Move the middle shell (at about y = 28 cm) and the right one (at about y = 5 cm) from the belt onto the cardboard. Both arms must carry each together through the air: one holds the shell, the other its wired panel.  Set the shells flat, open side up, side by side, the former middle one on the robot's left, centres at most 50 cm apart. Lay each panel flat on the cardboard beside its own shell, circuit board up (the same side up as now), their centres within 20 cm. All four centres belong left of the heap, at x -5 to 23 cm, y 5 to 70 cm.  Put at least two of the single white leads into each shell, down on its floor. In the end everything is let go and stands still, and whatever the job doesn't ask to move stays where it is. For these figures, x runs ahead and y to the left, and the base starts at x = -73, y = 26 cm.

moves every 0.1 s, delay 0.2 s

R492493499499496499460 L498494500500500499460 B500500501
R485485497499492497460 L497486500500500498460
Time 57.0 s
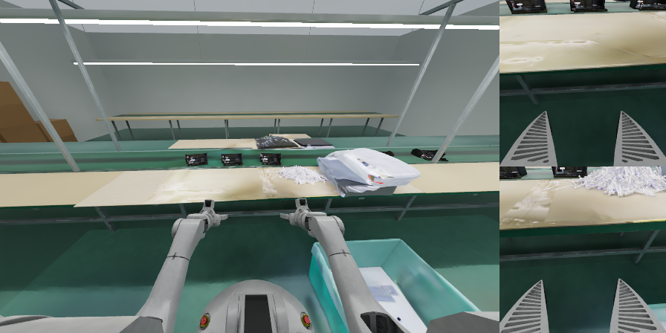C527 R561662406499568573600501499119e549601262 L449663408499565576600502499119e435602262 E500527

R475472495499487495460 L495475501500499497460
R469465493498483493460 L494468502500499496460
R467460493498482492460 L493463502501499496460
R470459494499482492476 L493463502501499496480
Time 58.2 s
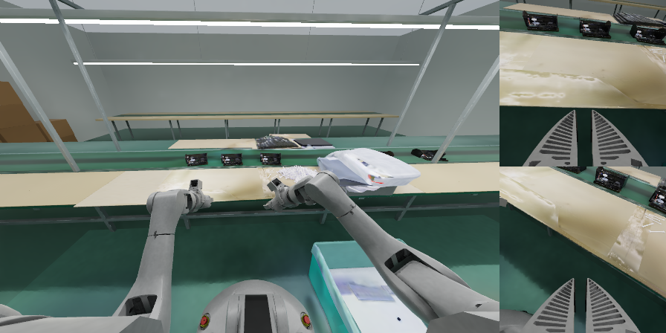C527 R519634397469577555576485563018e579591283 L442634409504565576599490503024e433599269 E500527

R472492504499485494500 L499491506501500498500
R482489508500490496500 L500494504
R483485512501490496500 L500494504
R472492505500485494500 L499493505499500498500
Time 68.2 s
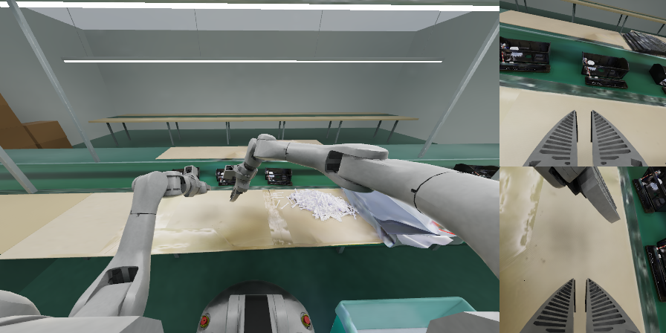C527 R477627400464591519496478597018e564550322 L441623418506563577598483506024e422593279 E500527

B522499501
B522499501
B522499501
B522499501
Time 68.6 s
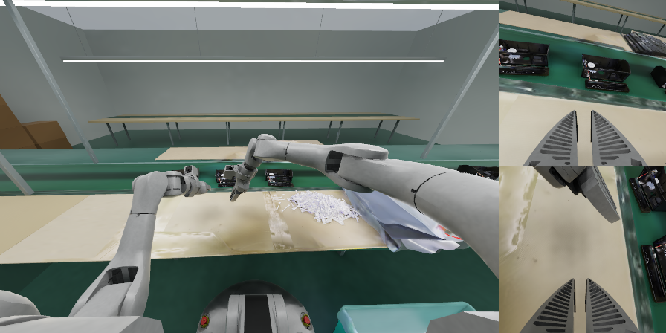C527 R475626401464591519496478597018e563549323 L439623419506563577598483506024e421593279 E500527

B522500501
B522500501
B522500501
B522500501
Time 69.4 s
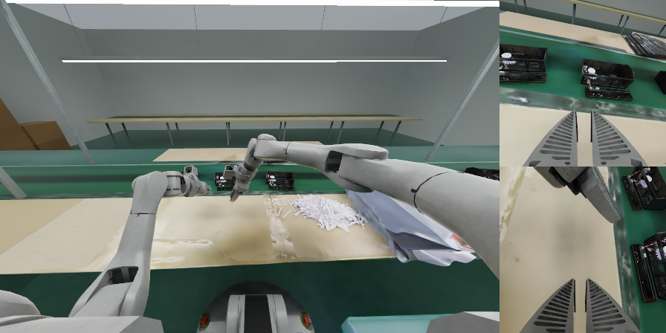C526 R476625404464591519495478597018e564548326 L440621421506563577598483506024e422591282 E500527

B522500501
B522500501
B522500501
B522500501
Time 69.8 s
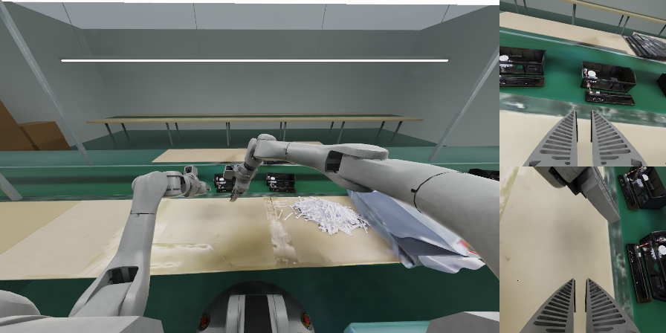C527 R475623402464591519495478597018e563546325 L439620420506563577598483507024e421590280 E500527

B522500501
B522500501
B521500501
B521500501
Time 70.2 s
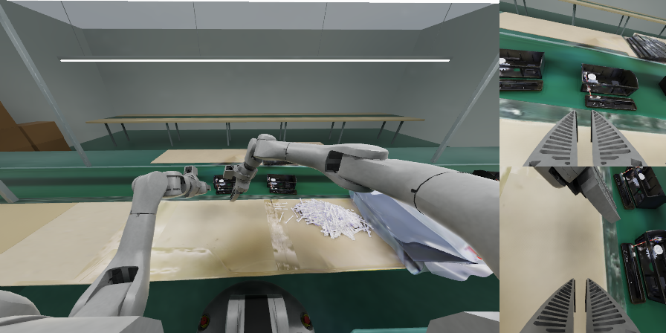C528 R476628401464591519497478598018e562551323 L440625419507563577598483505024e420595280 E500527

B521500501
B522501501
B522501501
B522501501
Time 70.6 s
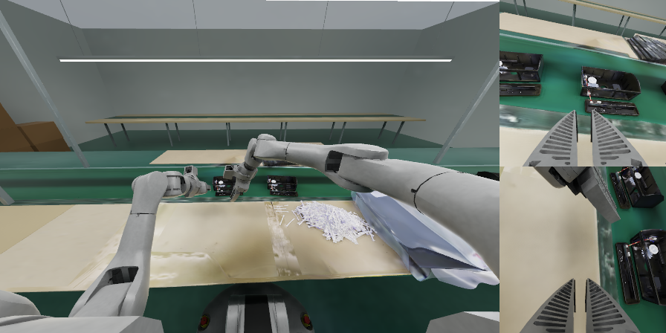C527 R473628403464591519496478597018e560551325 L437624421507563577598483506024e418594282 E500527

B522501501
B522501501
B522501501
B522501501
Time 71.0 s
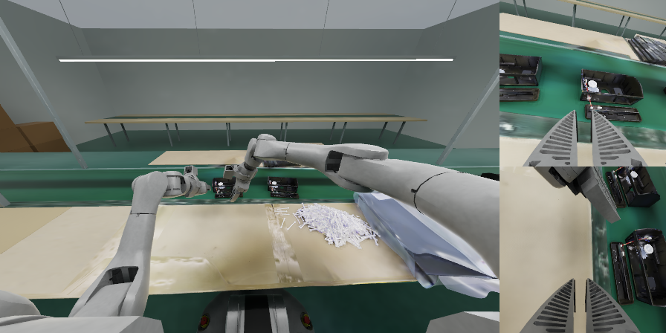C527 R476625403464591519496478597018e563548325 L440621420506563577598483506024e421591281 E500527

B522501501
B522501501
B522501501
B522501501
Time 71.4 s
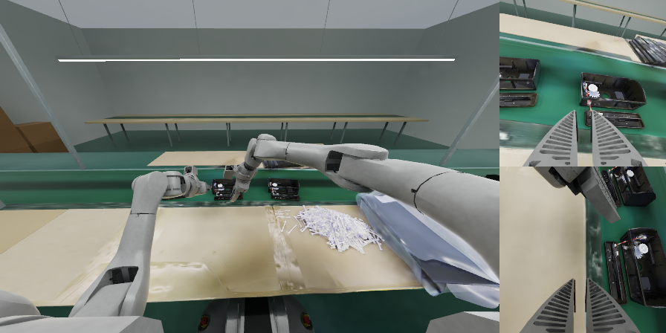C528 R477630405464591519495478597018e564553328 L441626423506563577598483506024e423596283 E500527

B522501501
B522501501
B522501501
B522501501
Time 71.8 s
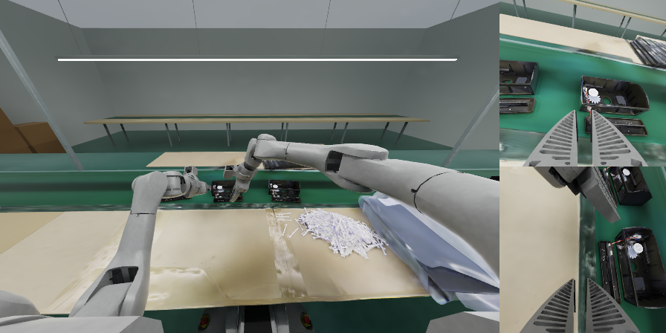C527 R475626403464591519496478597018e563549325 L439622420506563577598483506024e421592281 E500527

B522501501
B522501500
B522501501
B522501501
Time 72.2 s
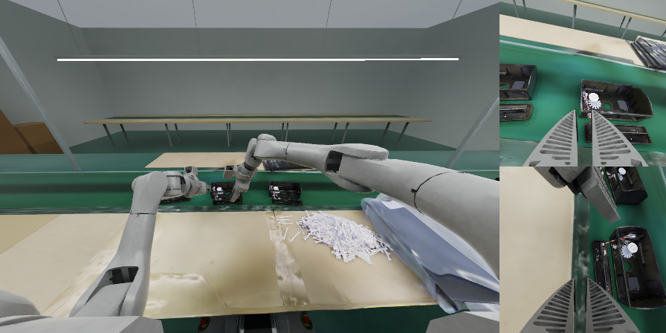C527 R474627403464591519496478597018e561550325 L438623420506563577598483506024e419593281 E500527

B522501501
B521501501
B521501501
B521501501
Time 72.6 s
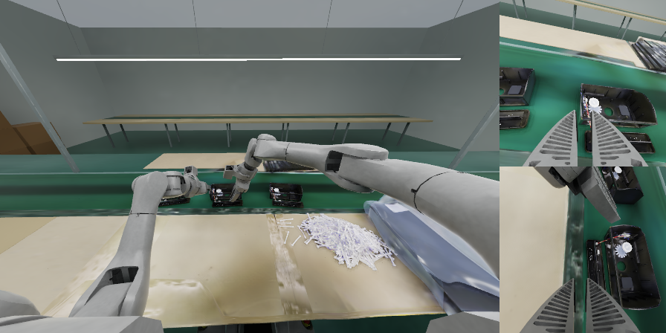C527 R476626402464591519495478597018e564549325 L440623419506563577598483507024e423593280 E500527

B522501501
B522502501
B522502501
B522502501
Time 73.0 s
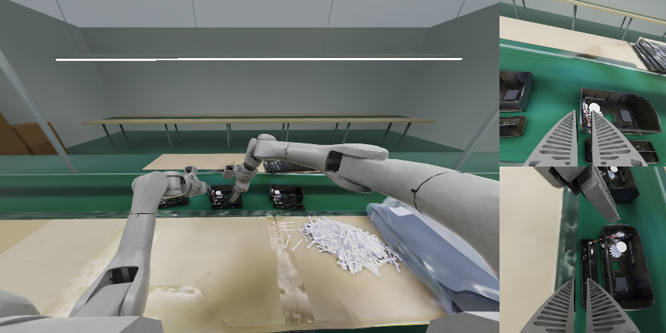C528 R477628401464591519495478597018e564551323 L440624418506563577598483507024e423594279 E500527

B522501501
B522501501
B517501501
B512501500
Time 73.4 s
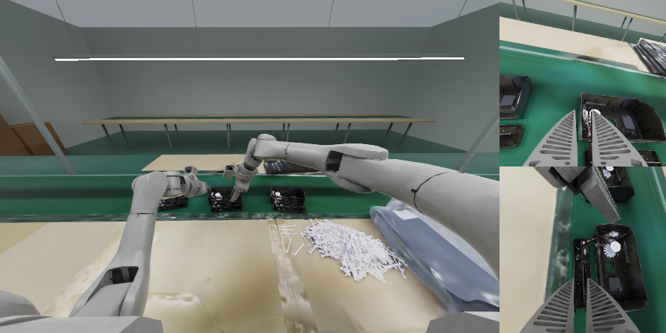C527 R475628402464591519496478597018e563551324 L439624420506563577598483506024e421594280 E500527

B507501500
hold
hold
hold
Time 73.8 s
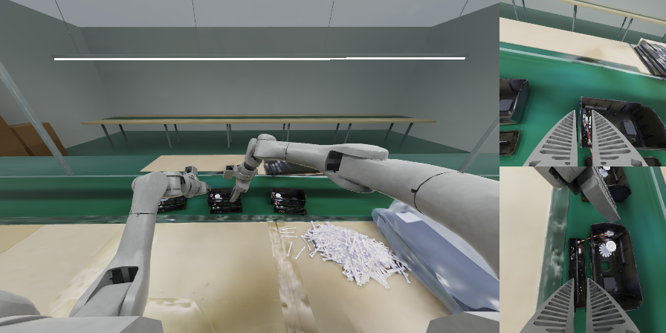C527 R477628400464591519496478597018e564551322 L440624418506563577598483506024e422594278 E500527

hold
R498504497499499500500 L499505502500501499500
R496508494499498500500 L498510504500503499500
R492518496 L498515506
R490526499 L497517508
R493519500 L498511505e486492500
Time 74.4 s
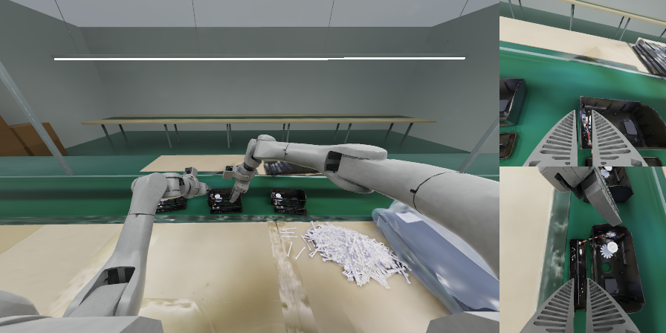C527 R475629399464591518495479598018e563551322 L441627419509563577598482503024e419593278 E500527

R493516500 L498509504e485491500
R493517503 L494509505
R492518502 L497510505
R493516501 L501507505
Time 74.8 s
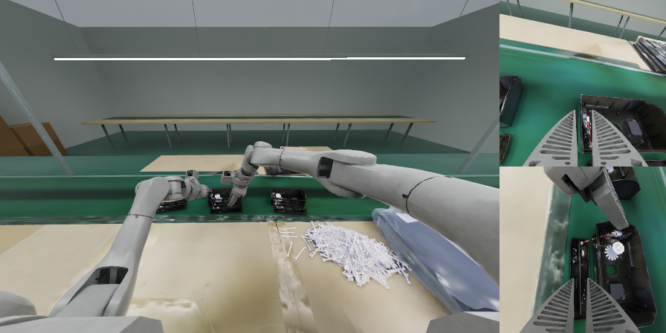C527 R473636400464591518494479598018e558554321 L441631421509563577598482503024e415591278 E500527

R494513501 L499505505
R496511501 L499503505e493494502
R497509501 L499502504e492494502
R497508500 L496500504
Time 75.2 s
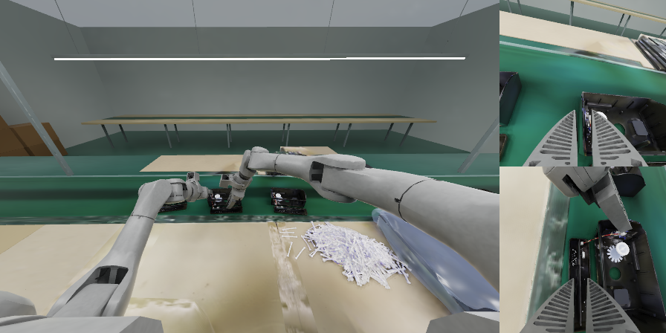C527 R470641401464591518494479598018e553557319 L441635422509564576598482503024e414590278 E500527

R497507500 L498500503
R498507501 L501500503
R499506501 L502500503
R499506499 L501500502
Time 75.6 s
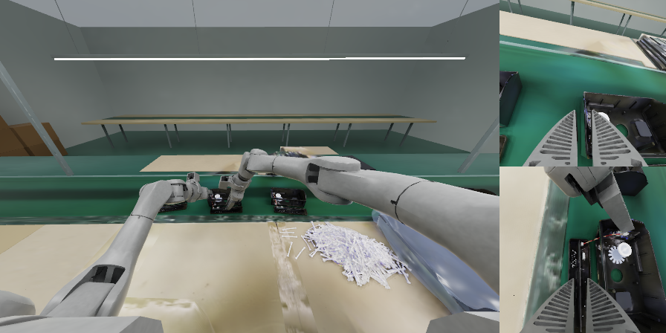C527 R469643401464591518494479598018e551557318 L440636423509564577598482504024e412589279 E500527

R500506499 L500501502
R500505499 Le495496501
R500503500 Le495496501
R500503500 L497499501
